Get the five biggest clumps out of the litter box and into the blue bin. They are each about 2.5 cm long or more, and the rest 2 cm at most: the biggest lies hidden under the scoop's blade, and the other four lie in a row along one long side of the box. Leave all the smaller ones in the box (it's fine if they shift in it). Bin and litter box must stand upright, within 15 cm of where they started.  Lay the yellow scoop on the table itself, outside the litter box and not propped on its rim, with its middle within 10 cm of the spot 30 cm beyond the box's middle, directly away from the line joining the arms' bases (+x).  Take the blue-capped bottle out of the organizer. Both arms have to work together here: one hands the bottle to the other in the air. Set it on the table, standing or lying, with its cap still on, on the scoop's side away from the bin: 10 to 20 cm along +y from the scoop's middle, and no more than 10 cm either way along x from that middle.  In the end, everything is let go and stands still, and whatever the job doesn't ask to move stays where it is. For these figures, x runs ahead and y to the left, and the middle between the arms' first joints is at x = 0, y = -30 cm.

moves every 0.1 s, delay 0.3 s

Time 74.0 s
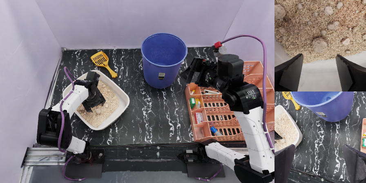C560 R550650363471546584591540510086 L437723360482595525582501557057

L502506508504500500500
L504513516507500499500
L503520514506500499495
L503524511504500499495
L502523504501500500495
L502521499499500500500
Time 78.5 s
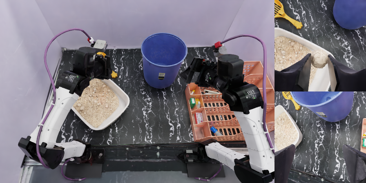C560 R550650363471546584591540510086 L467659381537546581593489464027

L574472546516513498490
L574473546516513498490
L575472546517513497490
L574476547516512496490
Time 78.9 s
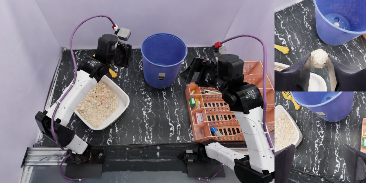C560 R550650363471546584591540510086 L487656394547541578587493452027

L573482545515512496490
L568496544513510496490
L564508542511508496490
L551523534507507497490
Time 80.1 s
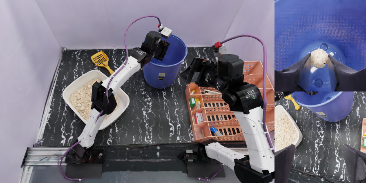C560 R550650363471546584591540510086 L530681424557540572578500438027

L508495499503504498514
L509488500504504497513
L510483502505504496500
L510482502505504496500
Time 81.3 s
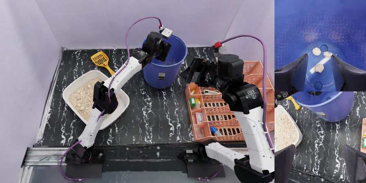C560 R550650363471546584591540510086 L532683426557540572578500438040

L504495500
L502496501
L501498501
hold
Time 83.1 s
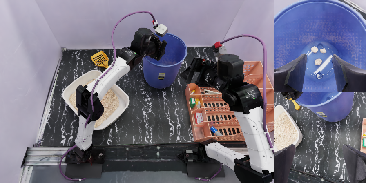C560 R550650363471546584591540510086 L521661412568530568570503429044

L418525446489511514500
L420519445491512513500
L421518446493512512500
L423523447494512512500
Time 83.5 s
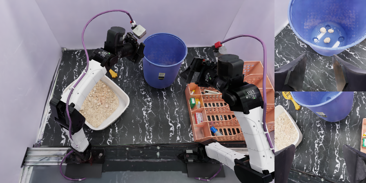C560 R550650363471546584591540510086 L492659399568540562565507424044

L419544440488512517500
L415561434483511522500
L418564441481511528500
L424561450481512530500
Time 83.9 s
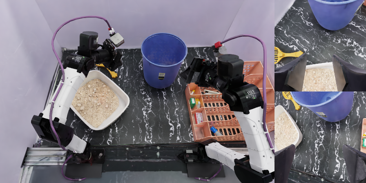C560 R550650363471546584591540510086 L470659390567546559560513421044

L433555463482514532500
L435555473482514534500
L436559479482513536500
L437561481483512537500
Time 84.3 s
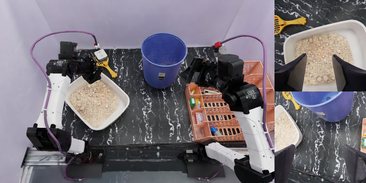C560 R550650363471546584591540510086 L446672379556566550552519417044

L442567477481511536500
L446577472477511535500
L456579472477509529500
L465576473479509524500
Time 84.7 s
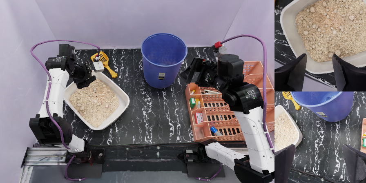C560 R550650363471546584591540510086 L428688377533588535533524409044

L477565473482507516500
L485556473484505511500
L491544472486503506500
L494535470486501504500
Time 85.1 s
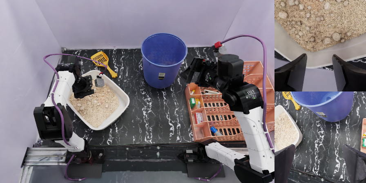C560 R550650363471546584591540510086 L420708373515597517522513403044

L496523473488501503500
L497514476490500502500
L497510478491501502500
L498509477491501501500
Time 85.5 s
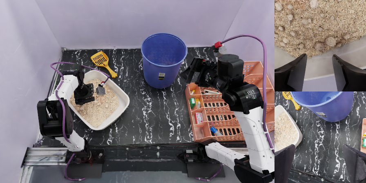C560 R550650363471546584591540510086 L417720369510599508519506402044

L498509477491500501500
L498508476490500501500
L498506479491500501500
L498503485494500501500
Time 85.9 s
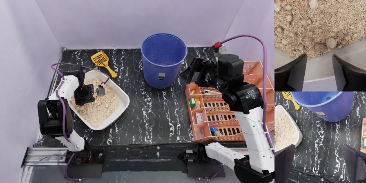C560 R550650363471546584591540510086 L417721369510599508518506402044

L499502489495500501500
L499501493497500500500
L500499497
hold
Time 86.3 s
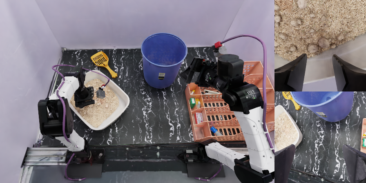C560 R550650363471546584591540510086 L417723366509600503518501402044

hold
hold
hold
hold
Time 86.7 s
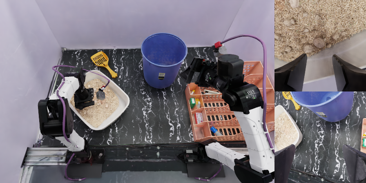C560 R550650363471546584591540510086 L417723364509600500518499402044

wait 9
L500502499495500499500
L500504497489501497500
L499508506491500497500
L498512515494500498500
L498516510497499498500
L498520503498499499500
L498519497497499499500
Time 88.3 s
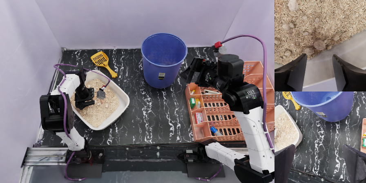C560 R550650363471546584591540510086 L417726366510599493517491402044

L499520491495499499500
L499517489494499499500
L499513490496499499500
L499508493497499499485
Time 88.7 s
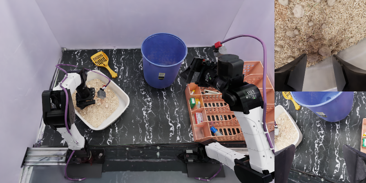C560 R550650363471546584591540510086 L417729367510599492516490402044

L499506495498499499485
L499505495498499499488
L499505495
L499505495
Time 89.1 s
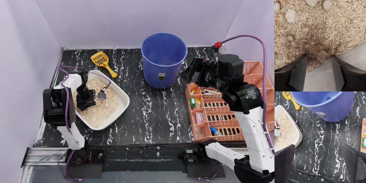C560 R550650363471546584591540510086 L417732366510599489516487402030

L499504496
L500503498
L501502499499500500470
L501501499500500500470
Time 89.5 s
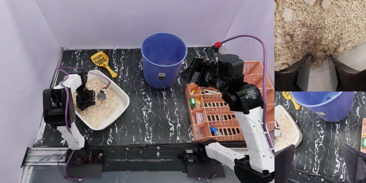C560 R550650363471546584591540510086 L416733365511599488517486402029

L500500499500500500480
L500500499500500500481
L500499500500500500481
hold
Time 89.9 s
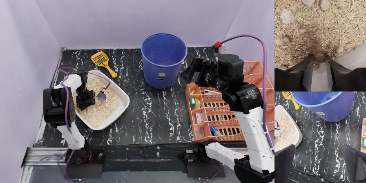C560 R550650363471546584591540510086 L416733365511599487517486403020

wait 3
L510480484493498495490
L520460468486496489490
L528435477493491481490
L532414496504486477490
L532402512515479474490
L532400516519476472490
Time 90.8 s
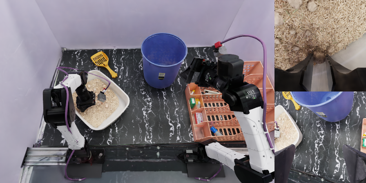C560 R550650363471546584591540510086 L419730361516597480517478404020

L531403519520474470490
L530405525522473469490
L530405535525472469490
L530405542528472469490
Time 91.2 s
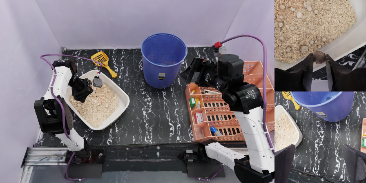C560 R550650363471546584591540510086 L425704365539592501529489405020

L530410541528471472490
L528415540527471474490
L533424537524474479490
L540429536522478483490
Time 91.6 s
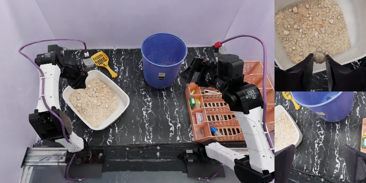C560 R550650363471546584591540510086 L431678374557574536554500416020

L557435541520484485490
L565438547520487487490
L570444552519488488490
L572447555520489488490
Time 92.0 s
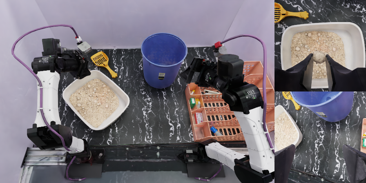C560 R550650363471546584591540510086 L440663380558558557569503427020

L573458555517489488490
L574465553515488488490
L574469551514488489490
L574468549514488488490
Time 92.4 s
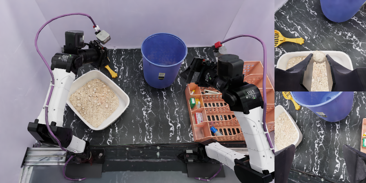C560 R550650363471546584591540510086 L463655389561548563570503429020

L574466549515489488490
L574464550515489487490
L577464549516490486490
L579467547516491485490
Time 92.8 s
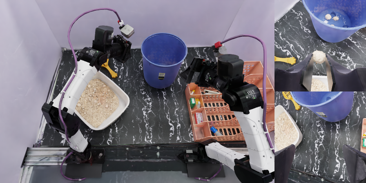C560 R550650363471546584591540510086 L491658402561544566573502431020

L575485542513494487490
L571501538510496490490
L556515534507496492490
L544521532506496494490
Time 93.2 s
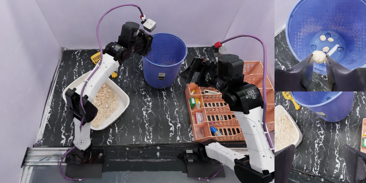C560 R550650363471546584591540510086 L512659412562537569574502433019

L528522524504495495490
L520517520504495495490
L515505514505496495490
L514502512505496495490
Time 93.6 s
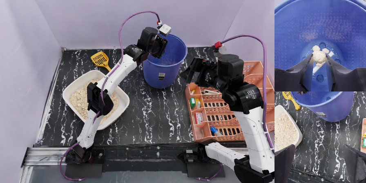C560 R550650363471546584591540510086 L529678422561541568573502432019

L512498509505496495490
L511495508505497495490
L509492505504497496514
L508489504504497496514
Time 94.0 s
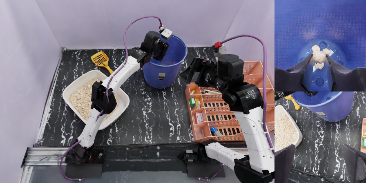C560 R550650363471546584591540510086 L531684424560542568574501433019

L509482505505497495513
L511476507507497494500
L510475507507497493500
L510474506507497493500
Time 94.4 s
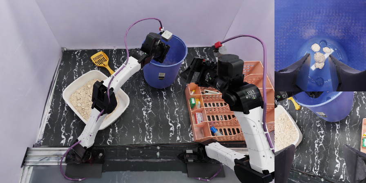C560 R550650363471546584591540510086 L531686424560544567574501433032

L509474504507497493500
L509474504507497494500
L509474505507497494500
L509474505507497494500
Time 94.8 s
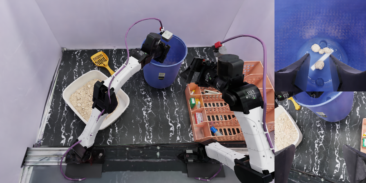C560 R550650363471546584591540510086 L531687424560544567574501433032

L509475504506497494500
L507482504505498495500
L504490504503498497500
L500499504
L499502503
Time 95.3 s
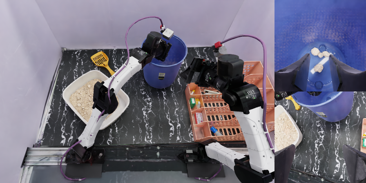C560 R550650363471546584591540510086 L533681425560538570575501434032

L499502501
L499502500
hold
hold
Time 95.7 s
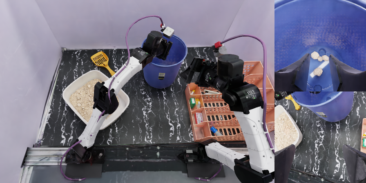C560 R550650363471546584591540510086 L534680425560536571576501435032

hold
L499472499507501495505
L499443499514502489505
L480447480508504494513
L460449459502506499510
L443440449501507501508
L433430454503507500500
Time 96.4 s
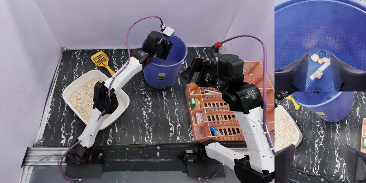C560 R550650363471546584591540510086 L534680426561533572576501435038

L423451459500507503500
L418483458494507507500
L417513453488508512500
L419524449486509513500
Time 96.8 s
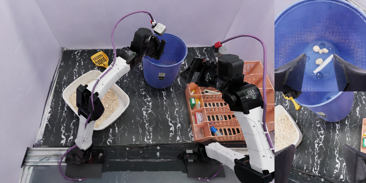C560 R550650363471546584591540510086 L520662414564530571574501433046

L421521448488510512500
L422515447490511510500
L423512449492511509500
L425514450493511509500
